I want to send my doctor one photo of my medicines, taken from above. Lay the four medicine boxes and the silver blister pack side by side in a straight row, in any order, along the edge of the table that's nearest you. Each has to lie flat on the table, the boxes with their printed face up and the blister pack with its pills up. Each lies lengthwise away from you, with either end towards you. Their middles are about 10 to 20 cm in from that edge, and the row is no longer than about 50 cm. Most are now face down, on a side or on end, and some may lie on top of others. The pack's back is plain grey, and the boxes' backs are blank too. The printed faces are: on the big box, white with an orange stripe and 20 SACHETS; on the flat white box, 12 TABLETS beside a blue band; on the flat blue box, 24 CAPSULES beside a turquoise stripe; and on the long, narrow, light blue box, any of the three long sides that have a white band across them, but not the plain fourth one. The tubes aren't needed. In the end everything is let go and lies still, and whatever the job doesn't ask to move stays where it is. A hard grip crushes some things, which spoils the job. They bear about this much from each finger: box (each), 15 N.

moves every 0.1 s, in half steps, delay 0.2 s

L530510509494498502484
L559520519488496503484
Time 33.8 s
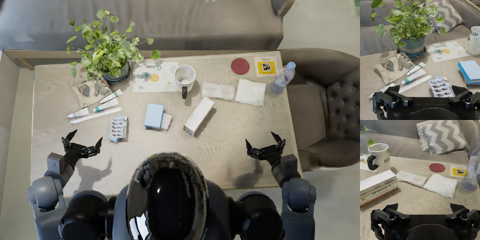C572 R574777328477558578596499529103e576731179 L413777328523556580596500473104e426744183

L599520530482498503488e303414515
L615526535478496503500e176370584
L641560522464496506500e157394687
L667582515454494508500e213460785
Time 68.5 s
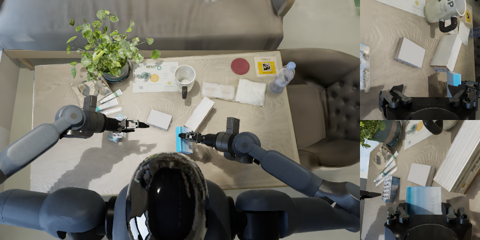C572 R502793327436573526576565505065e624727258 L459785333563577510577437499091e357697261

R499528482498496452500 L433522519494502548500
R495524482500496454500 L433522519494502546500
R499528484498498454500 L431524521494500548500
R501530484498498456500e435490651 L437524519494500544500
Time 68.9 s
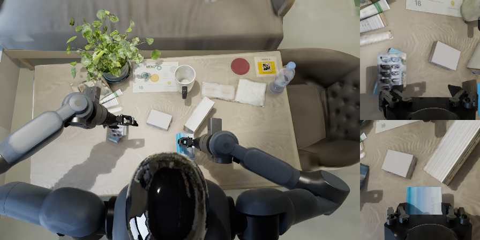C572 R504801322467591523594533506065e612739274 L444790337532595505595468500091e359697271

R501532486498498456500e441384736 L445520518494500540500
R516536505502496462500e445384692 L459526512497500528500
R519542513505496472500e449430610 L478532509497500516500
R512536511503500488500 L484524501498498508500e507486520
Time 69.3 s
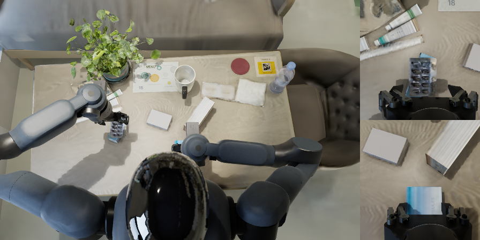C572 R504808318493598520600506506065e600737299 L433795340504600502600496500091e362698282

R502526504 L496508502e503478512
R502516506e493474524 L496498506
R502514500e491466532
R502504506502498498520
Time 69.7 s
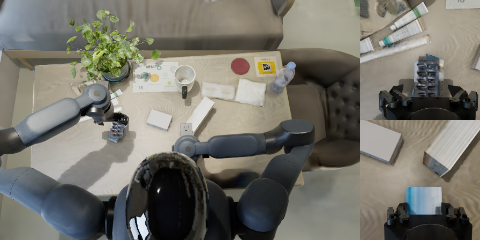C572 R505814318498598520600501506065e595729310 L431798340500600500600500501091e364697285

R502502504502498498520 Le500490504
R502500504502500500514 Le500490504
R502498504
hold
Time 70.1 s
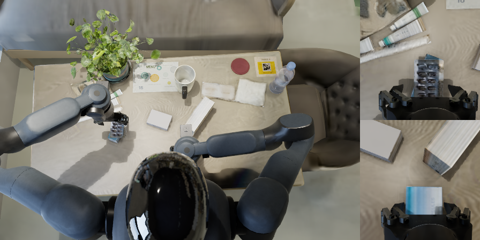C572 R505815319498598521600500507084e594726312 L431798340500600500600500501091e364696285

hold
hold
hold
hold
hold
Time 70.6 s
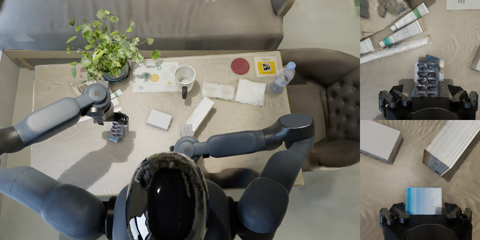C572 R505815319498598521600500507084e594726312 L431798340500600500600500501091e364696286

hold
R500478496 L502518500
R500458490 L502536500
R496442490e495456528 L500538496
R498436490e492444534 L500528496
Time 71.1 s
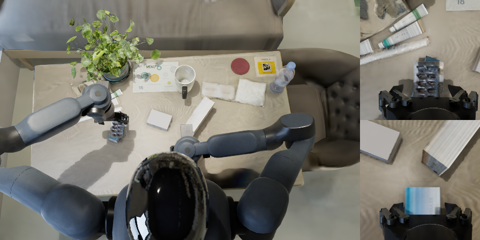C572 R506811318499598522600500506084e595724314 L431801341500600501600500501091e364697286

R496442498 L500518498
R496456496 L500514496
R496476498e493472516 L500508498500500500492e502490506
R498492500e493478514 L500504498500500500492e502488506
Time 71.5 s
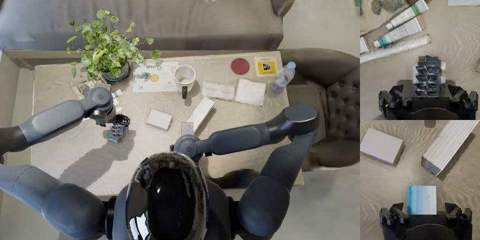C572 R506800316499598521600500506084e594716318 L431806341500600501600500501091e365698287

L498500502500500500484
L500500500500500500484
L500500498500500500484
L500500498500500500484
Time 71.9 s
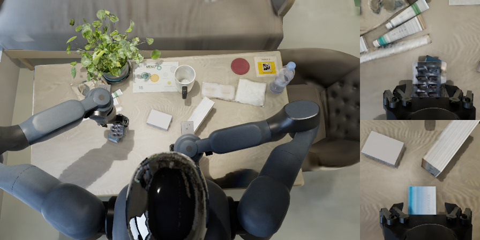C572 R506799317498598522600500506084e594714319 L431806340500600501600500501073e365697288

L500500498500500500484
L500500500500500500484
L500500500500500500484
L500500500500500500484
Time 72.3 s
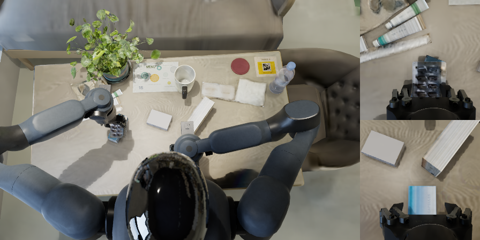C572 R505799317498598522600500506084e594714319 L431806340501600501600499501056e365697288

L500500500500500500492
L500500500500500500492
L500500500500500500492
hold
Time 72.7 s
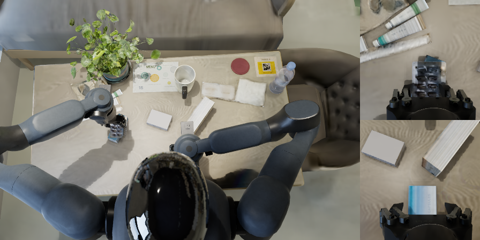C572 R505799317498598522600500506084e594714319 L431806340501600501600499501055e365697288

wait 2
L500488500
L500476500
L500460500
L502452502
L502456504
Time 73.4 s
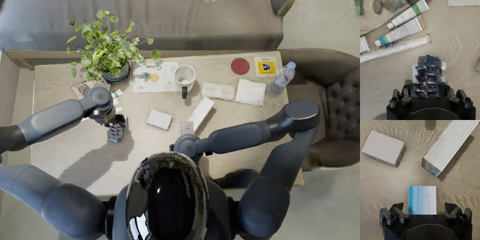C572 R505799316498598522600500506084e594714319 L431802340500600500600500501055e365695287

L502464502
L500480500e500482500
L502492500e502486504
hold
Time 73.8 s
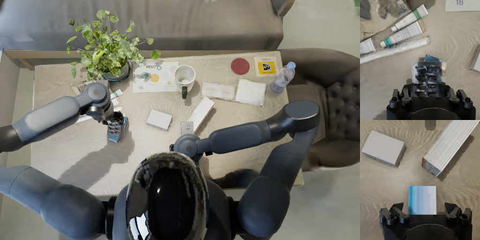C572 R505799316498598522600500506084e594714319 L431795340500600501600500501055e364693286

L504500500
hold
hold
hold
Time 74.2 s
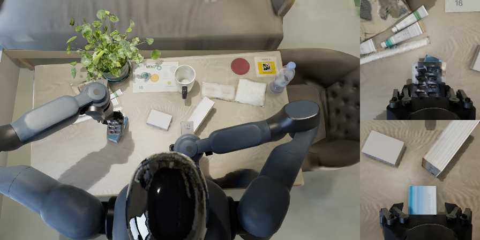C572 R505799316498598522600500506084e594713319 L431795340500600501600500501055e364691286

hold
R496480506500494500500 L517510479
R491458514500486500500 L534520457500498500490
R480466535506470502500e503438516 L555532426498498500490
R474488549508456504500e507430514 L566538413
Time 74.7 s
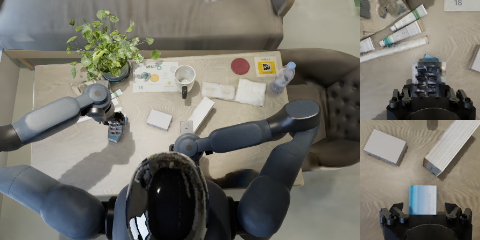C572 R504795317497598521599500512084e594710320 L434797337501600501600499503055e365693287

R477498557508452504500 L572542405496500500490
R477500559508454504500 L570540405496498500490
R477504557508454502500 L558536422
R477506557508454502500 L545532436498500500490
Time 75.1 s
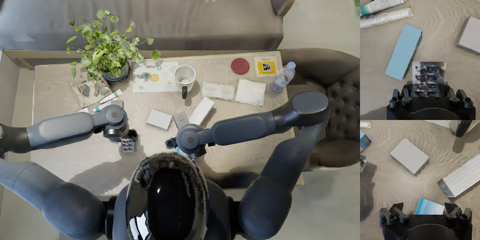C572 R497793326484596522588503547084e596700321 L448805320500600501600500506055e368698292

R477510559506454504500 L524532465
R477514559506454504500e498464506 L509532482
R479516561508456502500e487460511 L500528496
R479516561508454502500 L500522498
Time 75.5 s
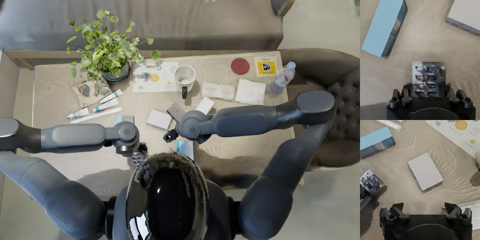C572 R490795336472594518564504577084e596696321 L454812312500600500600500506055e371703297

R480520555506458502500 L500516500
R484520553506462502500e467460521 L498512500
R486532539506476502500 L498506500500500500531
R495548530504492498500 L500502500500500500531
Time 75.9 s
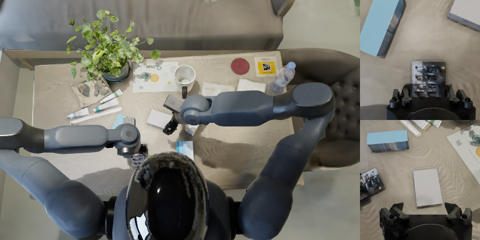C572 R484798345464593511534502594084e592690324 L454815311500600500600500506055e372704298

R498536508e475498513 L500502500500500500524
R500512504e488490507 L500500500500500500507
R502498508
R502500506
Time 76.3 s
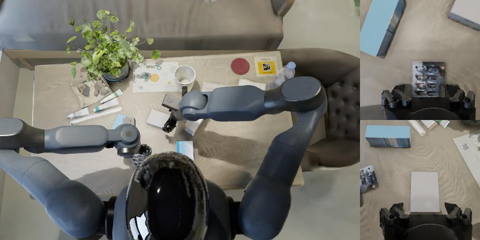C572 R483804348464593511530500595084e587688327 L454815311500600500600500506085e372705298

R502500506
R502500506
hold
hold
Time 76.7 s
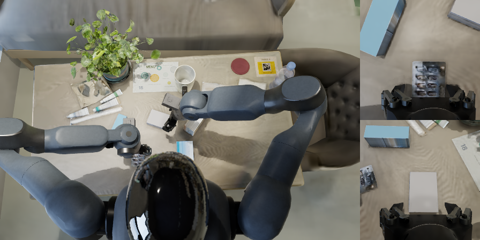C572 R483804349464593511531500595084e586688328 L454815311500600500600500506085e372704297

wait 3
R490526504500500500495 L500472500
R480550505500500500495 L500444500
R482556499498500500492 L502436504
R486544503500500500492e455496520 L502444502
R490532504500500500494e455478520 L502470502
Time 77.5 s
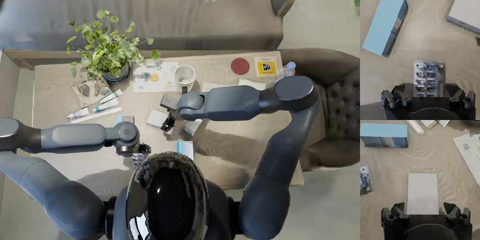C572 R480811350464593512531500595078e583690329 L454807311500600499600500507085e371702297

R496520506 L502490502
R500510504500500498492
R498504498500500500495e490496504
R498504494498500500492
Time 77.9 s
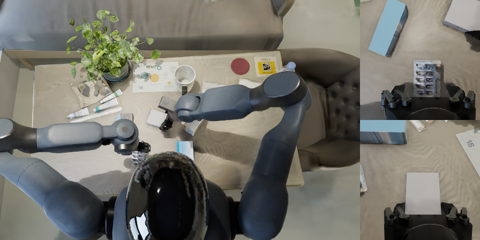C572 R479815351464592512531500595071e577690332 L454803312500600500600500506085e370700296

R500502496500500500492
R500502498500500500495
R500502496500500500495
R500490496500500500506
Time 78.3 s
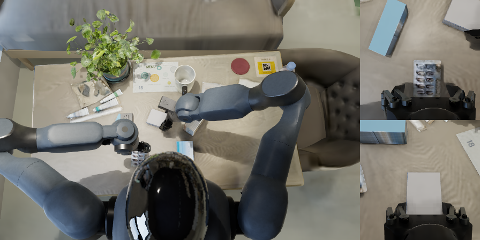C572 R479816351464592512531500595068e576689332 L454803312500600500600500506085e370699296

R500478496
R498460502e492454502
R496450504e490440502
R498454502
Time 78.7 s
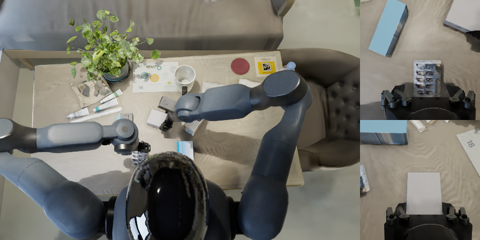C572 R479812350464593511531501595068e577686332 L454803312500600500600500506085e370699296

R498464498
R500480498 Le502488506
R496492500e490482502 Le502488506
Re488486501
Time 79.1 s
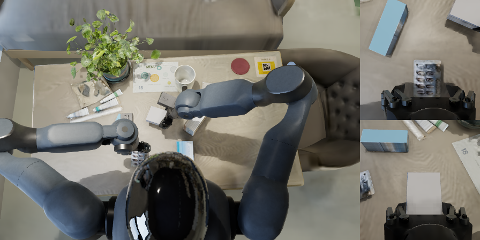C572 R479805351464592512531500595068e576678332 L454803311500600499600500506085e370699296

hold
hold
hold
hold
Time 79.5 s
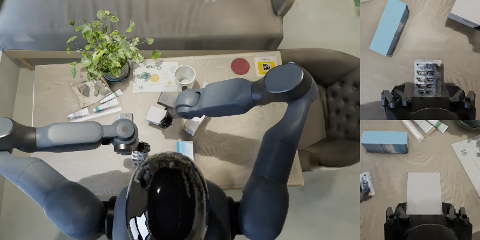C572 R479805350464592512531500595068e575677332 L454803312500600500600500506085e370698296

hold
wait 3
R498492494492502508500 L502494502504500490500
R495486488485504515500 L502488506511498480500
R494480490481508523500 L498482508515498473500
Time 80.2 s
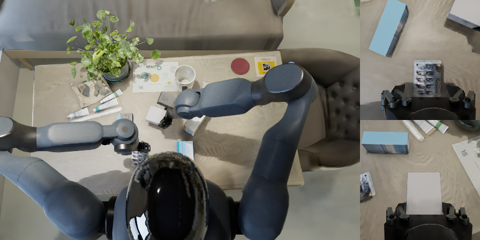C572 R478804348462592509531504595068e577677331 L455802312504600501600496506085e368697292

R491476484477508527500e543506484 L500478506517498469500
R493476484475508529500e543512482 L498478506517496467500
R493476486475508529500 L500478504518498465500
R495480486475510529500 L498480506517498467500
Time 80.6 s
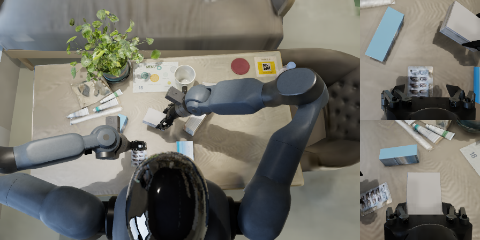C572 R475798344444583496532526591068e585679328 L456798315527595515596472506085e359694271

R491478484475508529500 L498480506517496467500
R493478484473508529500 L496480506517496467500
R493478486473508529500 L492482506517496469500
R493480486475510527500e533554477 L492484508517496469500
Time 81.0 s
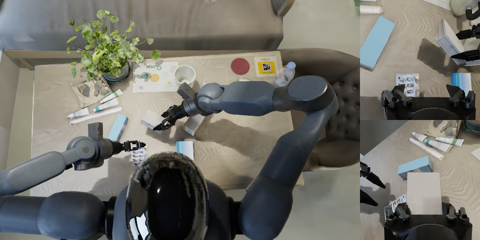C572 R473793339427566484527550582068e593685324 L457792318550581529585447501085e355689248

R493478484475510527500e531556477 L491484512517496467500
R491478482473508529500 L487486511516494467500
R493480484475508529500 L485488511515494469500
R493480484475510529500 L488488509517496469500
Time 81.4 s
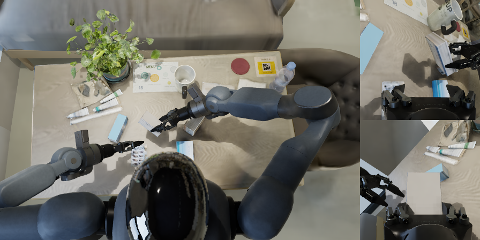C572 R470786334414545477518570569068e598695320 L458786320569560540568427493085e356686238

R493480482473508529500 L490488510517496469500e497502532
R493480482473508529500 L490490510517496469500e496510546
R493482486473508527500e507562478 L492488510517498469500
R493482482475508525500e505560476 L490490510517498469500
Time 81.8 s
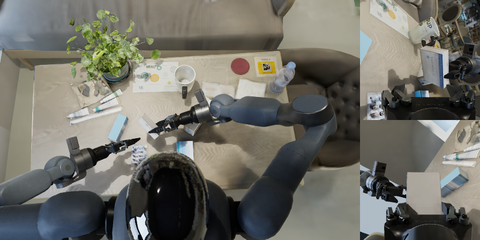C572 R468780330405520475504585553068e599705317 L458780323580534549547413483085e356687242

R495482486477508525500 L491490512517496469500
R497488488481506521500 L492494510515496471500
R496494492485504515500 L492492508515498473500
R498498496492502508500 L494496506513498479500
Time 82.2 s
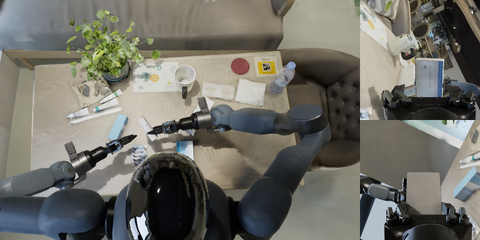C572 R466776326402498478490592538068e600714314 L458775326584505554524407471085e356694254

L494500506509498484500
L496504502502500492500
L496506500
L496504500
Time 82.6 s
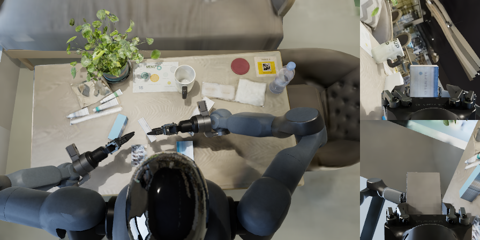C572 R466775325402494479487593535068e599717314 L457773327583491554513407465085e357701262

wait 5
L523498517502498500495
L549494532502496500495
L553488530502498498494
L539490524502500498494
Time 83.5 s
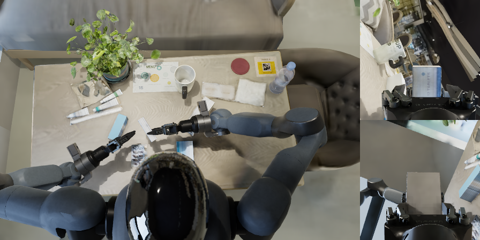C572 R466775326402494479487593535068e599717314 L461774330583491556514407465081e358703264

L525496519500500500494
L519494515500500500494
L512496507500500500494
L506496502500500500494
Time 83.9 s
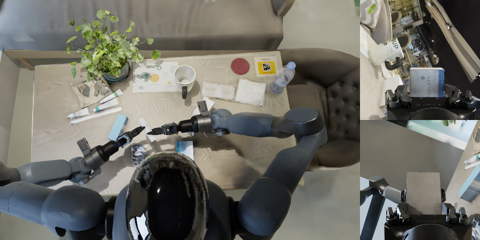C572 R466775326402494479487593535068e599717314 L467773334583490556513407465074e359705268

L500498500502498500494
L500498500502498500494
L500500500500500500494
L502500500500500500494
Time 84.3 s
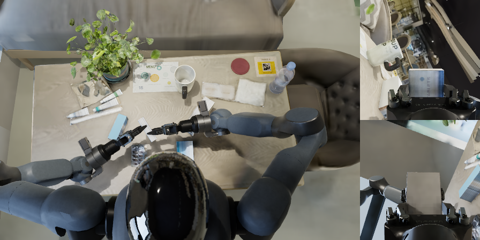C572 R466775326402494479487593535068e599717314 L468773334582490556513408464067e359706269

L500500500500500500494
L500500500500500500494
L500500500500500500494
L500500500500500500495
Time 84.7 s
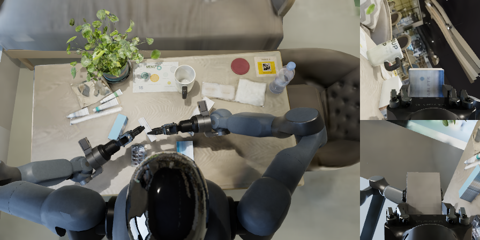C572 R466775326402494479487593535068e599717314 L468773334582490556513408464062e359706269

L500500500500500500495
L500500500500500500507
hold
hold
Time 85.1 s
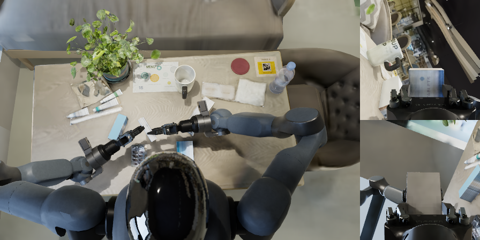C572 R466775326402494479487593535068e599717314 L468773334582490556513408464062e359706269

hold
R500500500502500500526
R500500500500500500526
R500500500500500500519
